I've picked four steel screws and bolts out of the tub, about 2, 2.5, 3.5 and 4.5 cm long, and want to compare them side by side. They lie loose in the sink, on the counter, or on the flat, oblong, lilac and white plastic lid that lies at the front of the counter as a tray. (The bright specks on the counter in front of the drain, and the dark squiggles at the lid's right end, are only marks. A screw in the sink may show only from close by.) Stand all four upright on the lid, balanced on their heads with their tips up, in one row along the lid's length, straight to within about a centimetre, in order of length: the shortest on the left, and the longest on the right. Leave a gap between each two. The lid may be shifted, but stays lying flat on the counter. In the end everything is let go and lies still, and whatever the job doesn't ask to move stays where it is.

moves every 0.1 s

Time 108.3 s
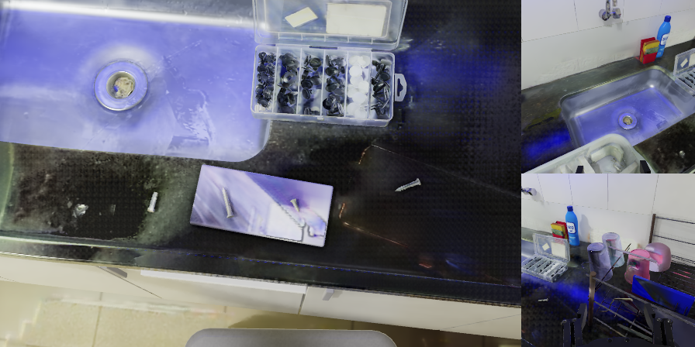C574 R609656276469527591595501532070e590684162 L370656306542560569586499448070e376635189

L503501502e499501502
L510506508500503500500e497503507
L522511516500508499500e494507515
L535517523500512499500e491511523
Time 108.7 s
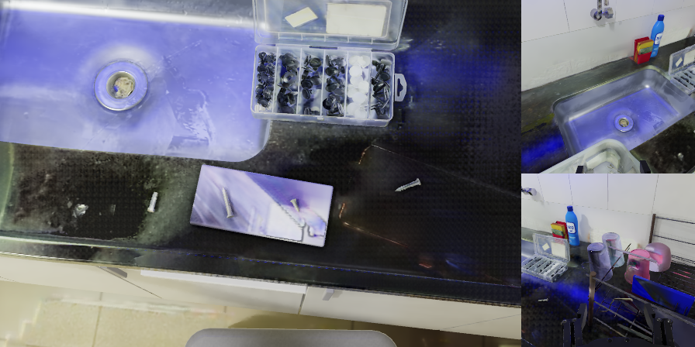C574 R609656276469527591595501532070e590684162 L376659310546559566582499443070e375636193

L548519529500515499500e490513530
L561520533501518500500e490513537
L573520534502522501500e492513544
L585519532502525503500e494511552
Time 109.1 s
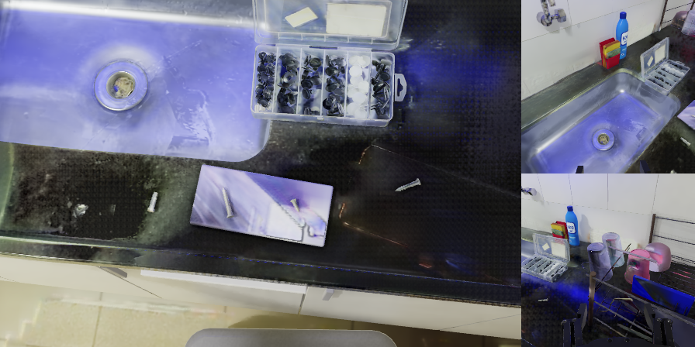C574 R609656276469527591595501532070e590684162 L401667322561559552564501423070e372641208

L595517529502528504500e498508558
L604514523503530506500e503503562
L608513513504531508500e509498564
L610512503506533510500e515492565
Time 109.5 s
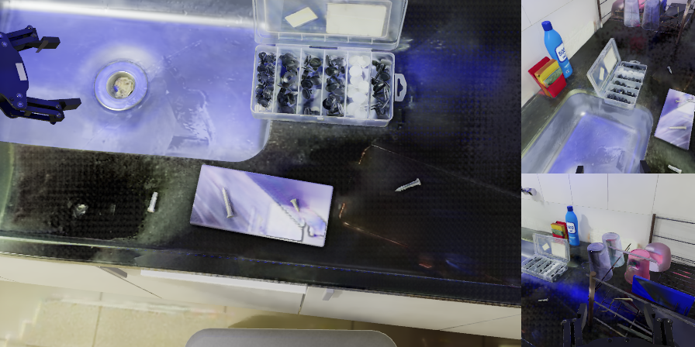C574 R609656276469527591595501532070e590684162 L442674329572564527527510404070e375642232

L607512493506534513500e522486565
L602514483507534515500e529479563
L595516474508534516500e535474558
L582521468508534518500e540469552
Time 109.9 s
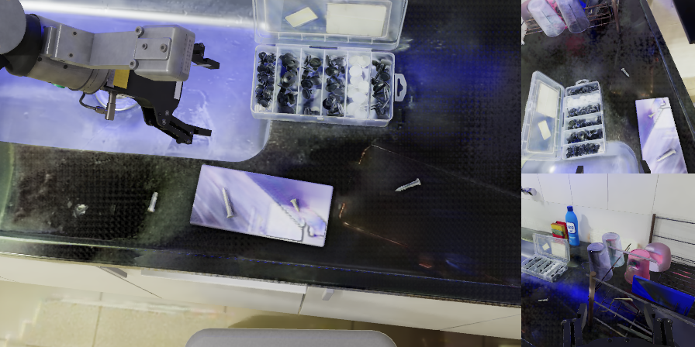C574 R609656276469527591595501532070e590684162 L481680321564577502478521405070e387634256

L569524465509533520500e545466546
L554526464509531521500e548464538
L541528464509529521500e549464529
L528529468509526521500e549465522
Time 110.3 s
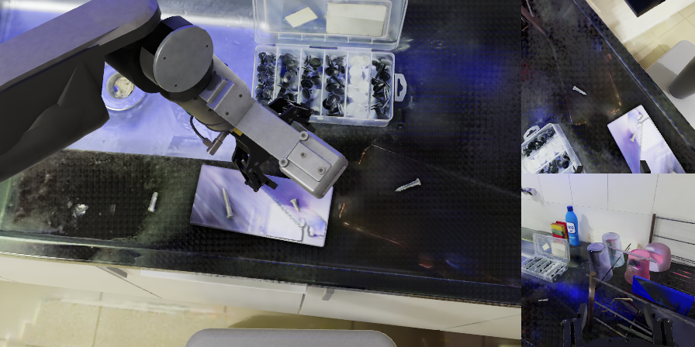C574 R609656276469527591595501532070e590684162 L501691307538592492435520427070e406620270

L517528473509524520500e548467515
L507525478508521519500e545470509
L500522483507518518500e541474505
L496519488506515516500e536478502
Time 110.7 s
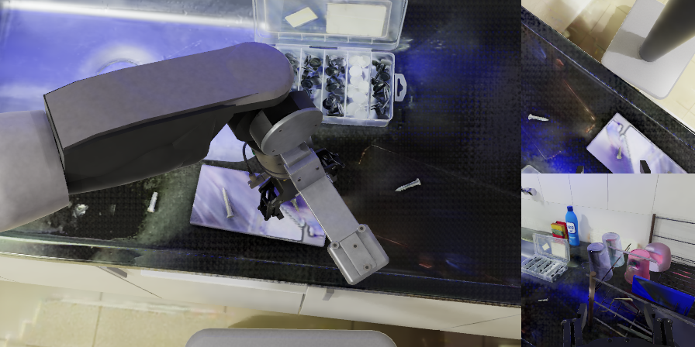C574 R609656276469527591595501532070e590684162 L504701298512599496414508450070e423609273

L494515492505512513500e529483500
L494510495504509509500e521488499
L496506498503505505500e512493499
L498502500501502503500e506497499
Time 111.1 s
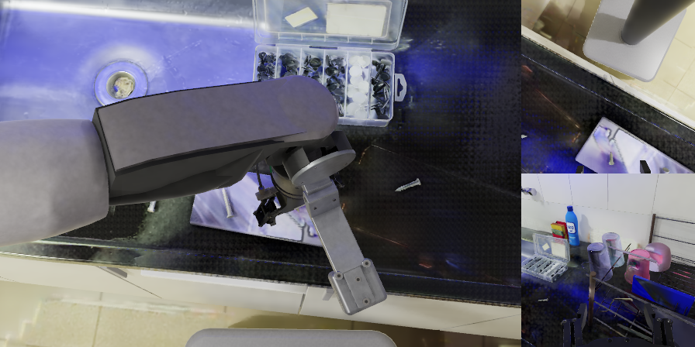C574 R609656276469527591595501532070e590684162 L502704296501600500408501460070e430605273

hold
hold
hold
hold
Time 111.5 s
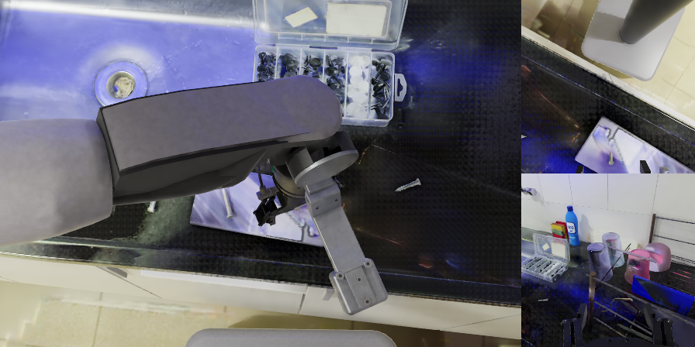C574 R609656276469527591595501532070e590684162 L502704297500600500408500460070e431605273

L499505500500500500460
L499509500500500500460
L499513500500500500460
L499515500500499500475e508499501
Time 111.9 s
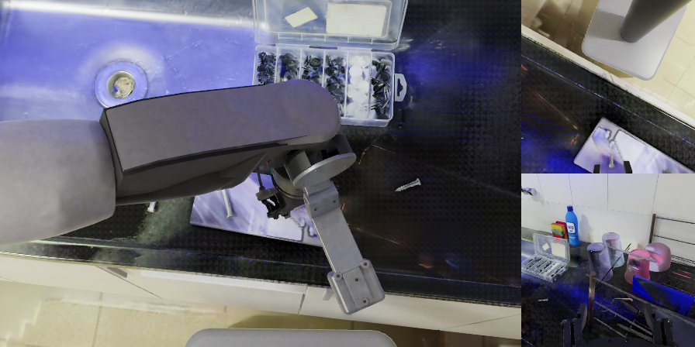C574 R609656276469527591595501532070e590684162 L502708297501600500409501460024e431606274

L499516499499499500487e509498501
L498514500
L499511501
L500510500
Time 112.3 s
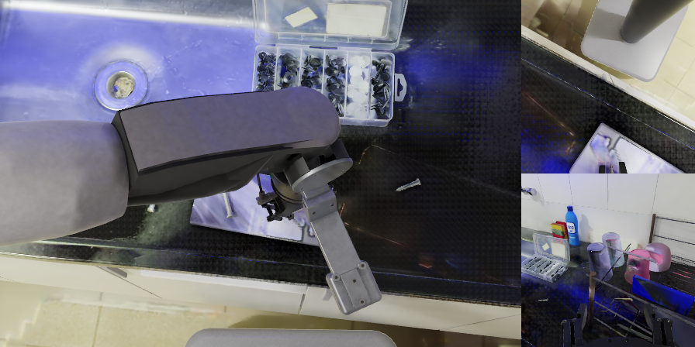C574 R609656276469527591595501532070e590684162 L502712297500600500409500459016e434606274

L500508500
L500507500
L500505500500500500492
L500505500500500500493
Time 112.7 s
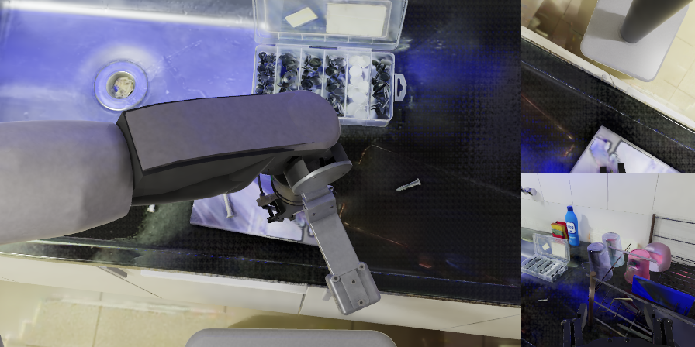C574 R609656276469527591595501532070e590684162 L502714297500600500408500460011e434607275

L500504500500500500487
L500502500500500500492
L500501500
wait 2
L500498500
L500495500
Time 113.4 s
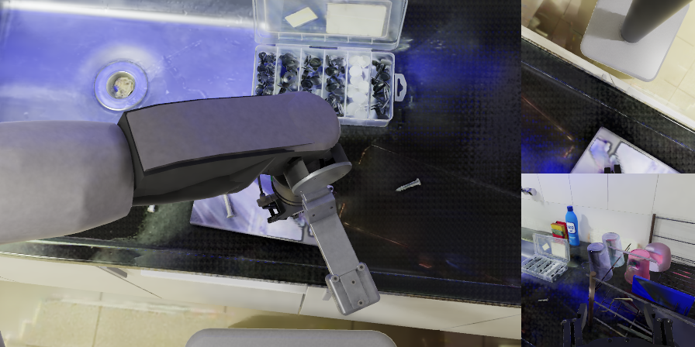C574 R609656276469527591595501532070e590684162 L502715297500600500408500460003e434607275

L500488501
L500482502
L501486502
L501493502
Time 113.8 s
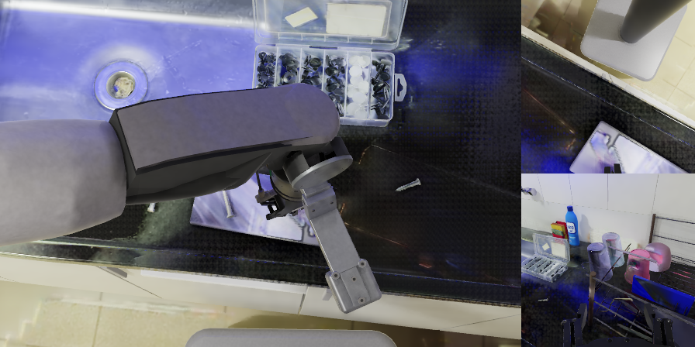C574 R609656276469527591595501532070e590684162 L501711297500600500409500460003e433605274

L501497501
L501497500
L501498500
L500498500
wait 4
L501496501503507498509
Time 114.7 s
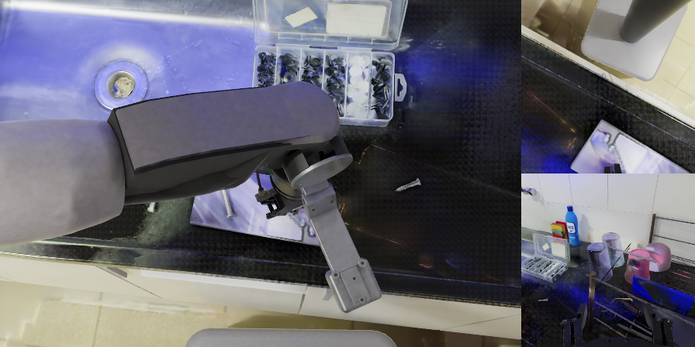C574 R609656276469527591595501532070e590684162 L501710298501600501408501461004e433605273

L502493502506515496500
L505493503506518496500
L507495503506518496500
L510498504506518496500
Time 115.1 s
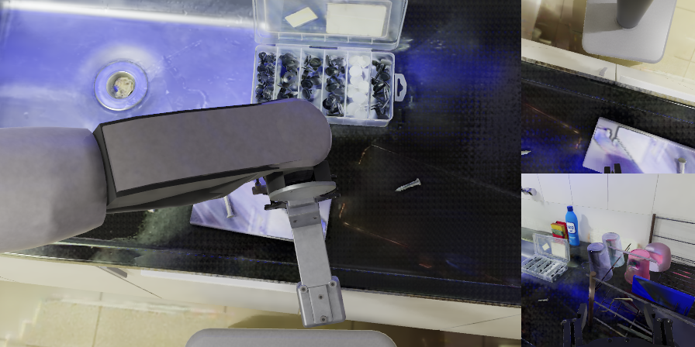C574 R609656276469527591595501532070e590684162 L504708299508599508401509487004e430603272

L510500503505518496500
L510501503505519497500
L510503503505519497500
L510504501504519497500
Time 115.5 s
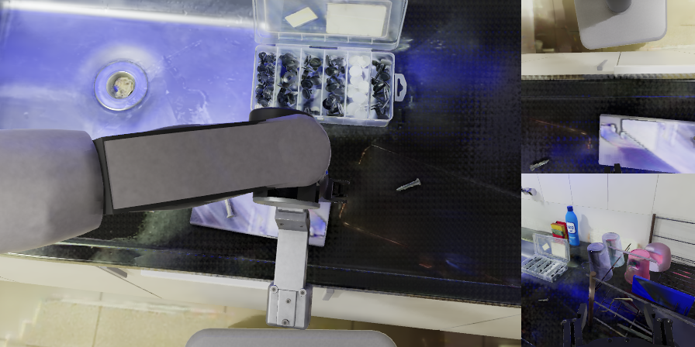C574 R609656276469527591595501532070e590684162 L508708301515598513402513516004e430604272

L509505500503518497500
L509504501503518498500
L509504501503519498500
L510504501503519498500
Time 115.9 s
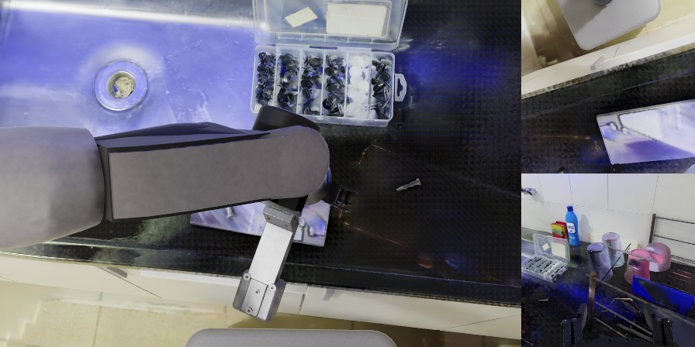C574 R609656276469527591595501532070e590684162 L511709301522597513411514543004e429606273

L509505500503519499500
L508504500502519500500
L509504499502519500500
L509504500502519500500
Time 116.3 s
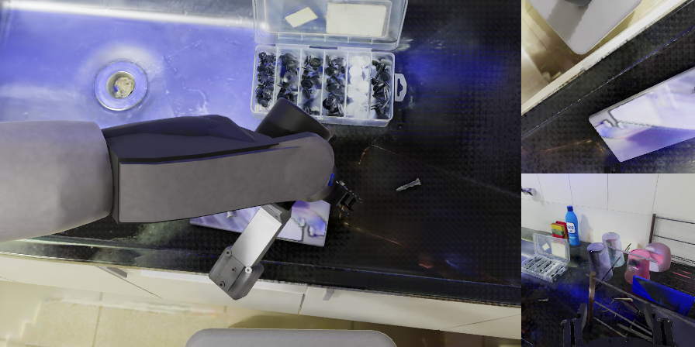C574 R609656276469527591595501532070e590684162 L514710302525596511427512567004e430609275

L509505499502519500500
L508505500501519501500
L508504498501519501500
L508504499501519502500
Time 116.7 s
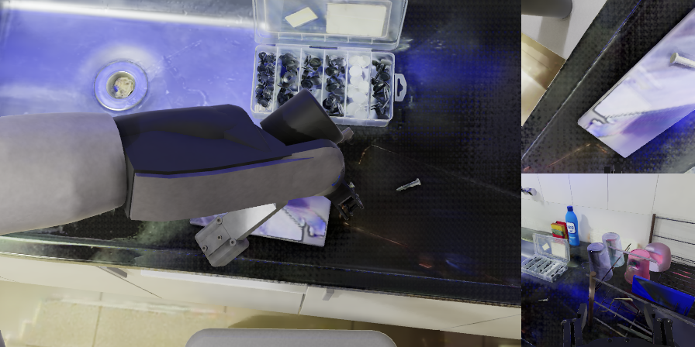C574 R609656276469527591595501532070e590684162 L517711302526596507449508586004e432613278

L508504498501519502500
L508504499501518503500
L507504498501519503500e517499502
L507504498501519503500e521494500
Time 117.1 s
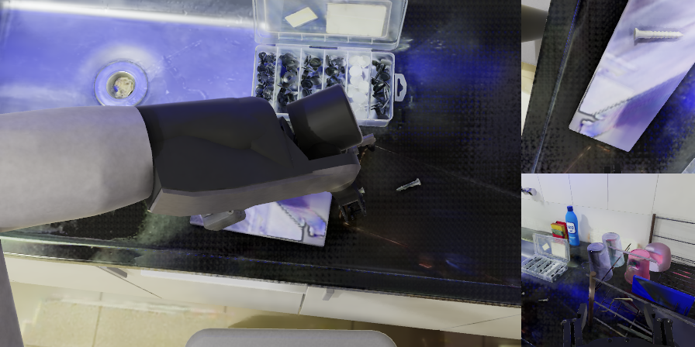C574 R609656276469527591595501532070e590684162 L520712302524597502475504597004e437615279

L504504500502519505500
L504503501502518506500
L505504500501518506500
L504504501501519506500
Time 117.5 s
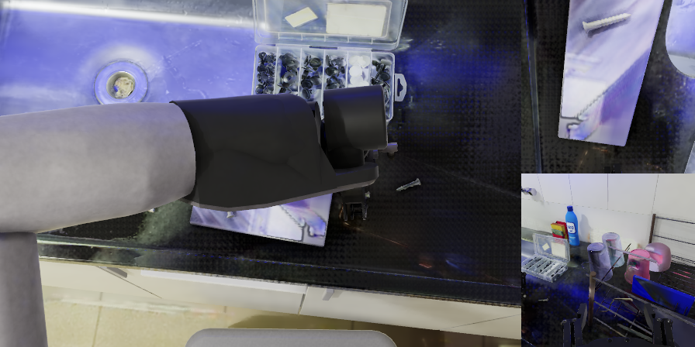C574 R609656276469527591595501532070e590684162 L521713301516599499502501600004e446613279

L502504501502519507500
L501503501502518507500
L502503501502518508500
L501504502502518508500
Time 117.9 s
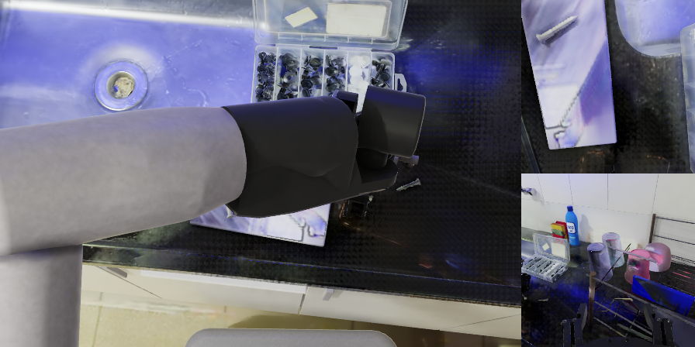C574 R609656276469527591595501532070e590684162 L522715301506600498528500596004e456610277

L501505501502518508500e518506500
L499505501502510505500e504512505
L503506496
L501504497
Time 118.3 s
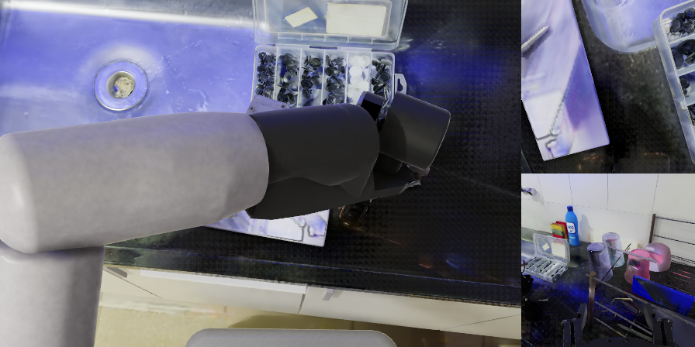C574 R609656276469527591595501532070e590684162 L522716302500600501540499592004e459612277

L500502499
hold
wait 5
L500499500500500500514
L500497500500500500509
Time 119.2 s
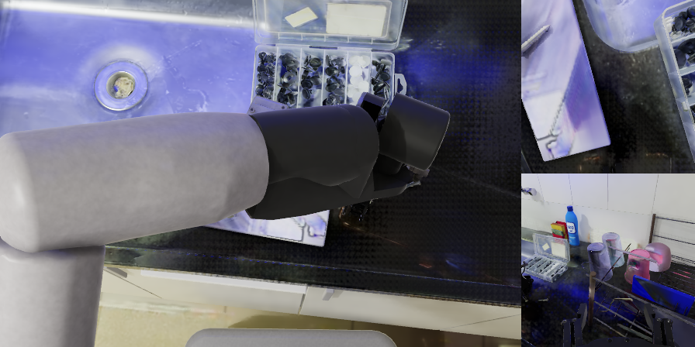C574 R609656276469527591595501532070e590684162 L522716302500600500540500592010e459613277

L500495500500500500510
L500493500e492507504
L500488501e491505504
L502485497
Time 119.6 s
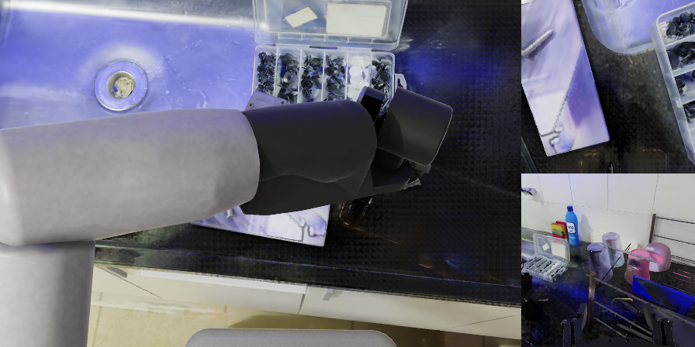C574 R609656276469527591595501532070e590684162 L522713302500600500540500592016e455613278

L490483498498504499500
L479482500496508498500
L468487502496509497500e465493499
L463492502496509497500e462494498
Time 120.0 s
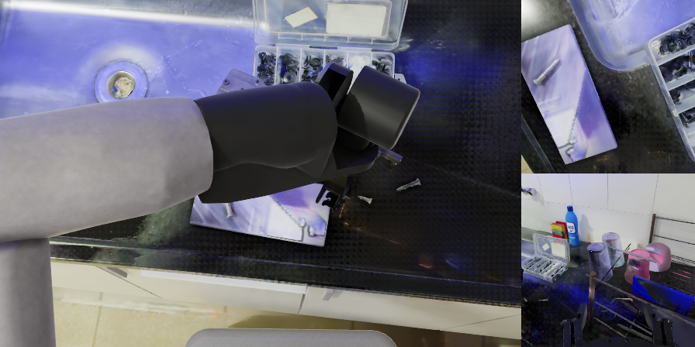C574 R609656276469527591595501532070e590684162 L513707302503600494550503586016e447610277

L473496499496506498500
L472496500497507498500
L467496499496510497500
L476497501498506498500
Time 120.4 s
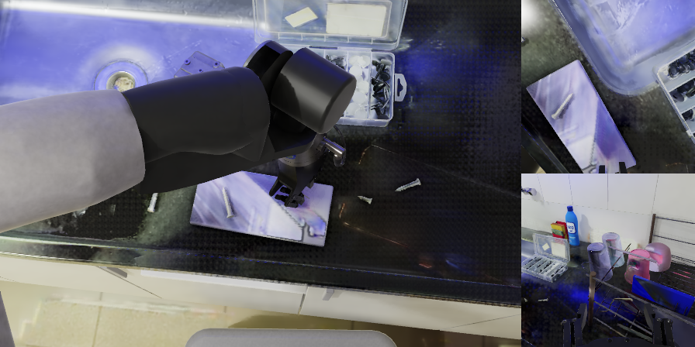C574 R609656276469527591595501532070e590684162 L502706302506599489560506580016e436609276

L478497501498506498500e489488491
L473496500496510497500e487486489
L466495504497510497500
L469495502497511497500
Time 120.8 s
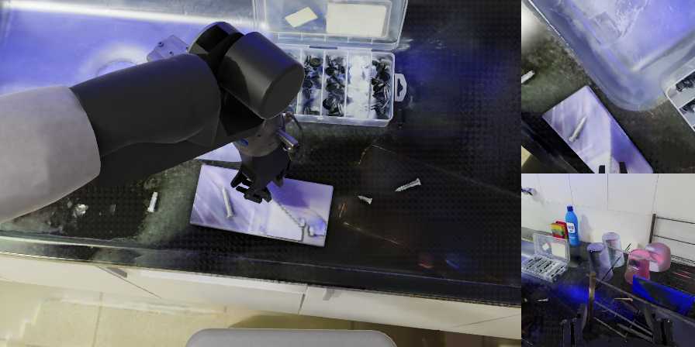C574 R609656276469527591595501532070e590684162 L492704302508598482571507570016e429606273

L474496500496511496500
L478496500497510496500e488495493
L486498501498506497500e496493494
L488498502499506498500
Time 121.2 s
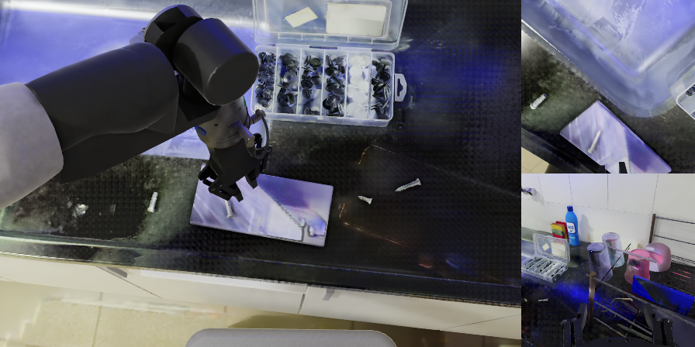C574 R609656276469527591595501532070e590684162 L485703302510597477579506560016e425605271

L488498501499507497500
L488498501498506497500
L490500500498506497500
L492502500499506498500e498499499
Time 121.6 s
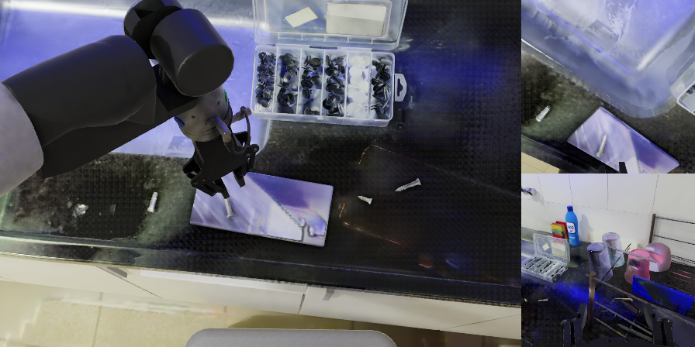C574 R609656276469527591595501532070e590684162 L481703302512596474586503551016e421606271

L492502499499506498500e500498498
L494500500499505498500
L495501501499505498500
L495504501499505498500
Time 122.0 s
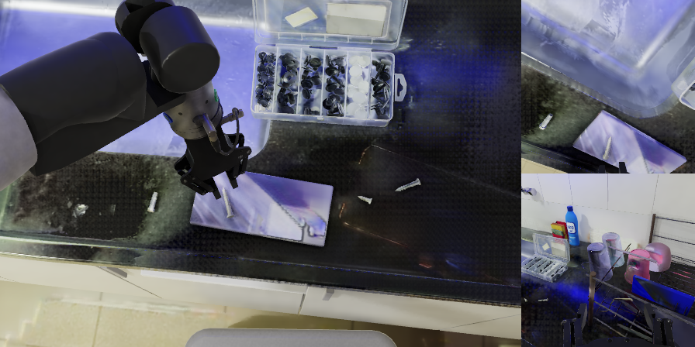C574 R609656276469527591595501532070e590684162 L479703302513595471590501544016e420606271

L497504499499504498500
L498502499
hold
hold
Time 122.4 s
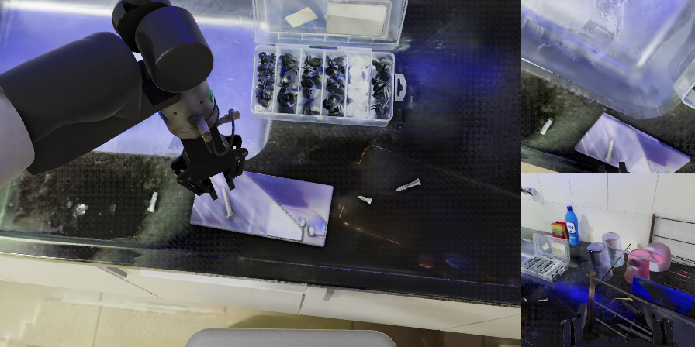C574 R609656276469527591595501532070e590684162 L478704302513595470591500541016e420607271

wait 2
L501506499
L501511499
L501516497
L502519496
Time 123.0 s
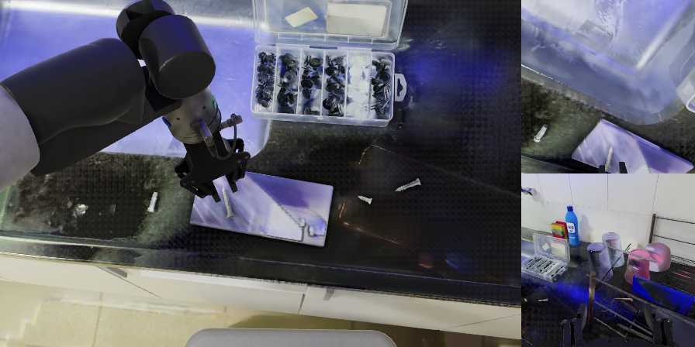C574 R609656276469527591595501532070e590684162 L479708302514595471591500541016e420609272

L501517496
L501514496
L501510497
L500507497
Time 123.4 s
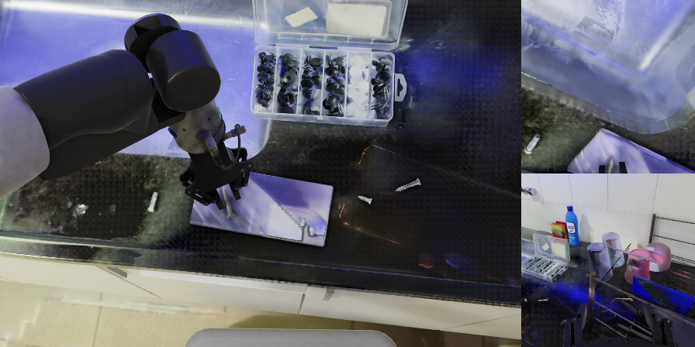C574 R609656276469527591595501532070e590684162 L479713301514595470591500541016e421611273

L500505499500500500492
L500505500500500500492
L499504499500500501486
L498503499500500501491
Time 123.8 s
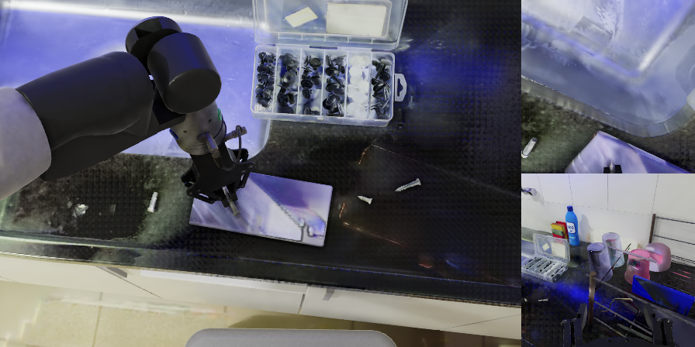C574 R609656276469527591595501532070e590684162 L479714301514595471591499541005e421611274

L498502499
L498502498
L498502498
L498499498
L498496498
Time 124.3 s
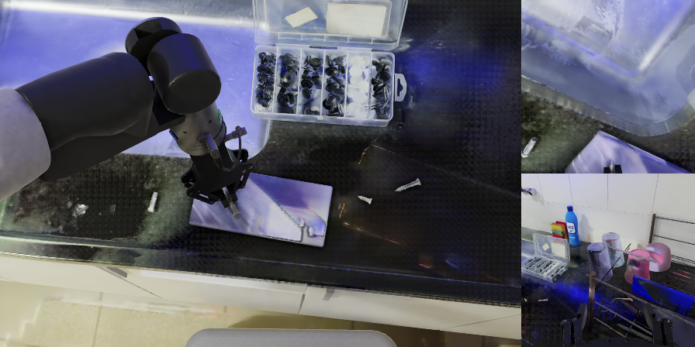C574 R609656276469527591595501532070e590684162 L479714301514595471591499541005e421611274

L498489499
L499483501
L500487502
L501494501
